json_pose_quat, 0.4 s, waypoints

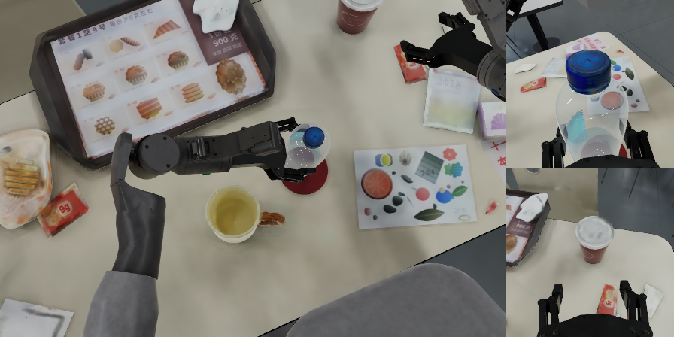R 464 -330 215, 78 21 -58, 27 -96 2, 72. L 373 -92 139, -18 -91 -38, -97 23 -10, 65. Camera 131 93 1134, 24 -9 -97, -36 -93 0
{"right": {"position": [0.464, -0.330, 0.215], "rotation": [0.053, -0.881, -0.127, -0.453], "gripper": 0.072}, "left": {"position": [0.373, -0.092, 0.139], "rotation": [0.408, 0.493, -0.670, 0.375], "gripper": 0.065}}

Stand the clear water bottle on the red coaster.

{"left": {"position": [0.372, -0.099, 0.120], "rotation": [0.454, 0.501, -0.648, 0.351], "gripper": 0.025}}
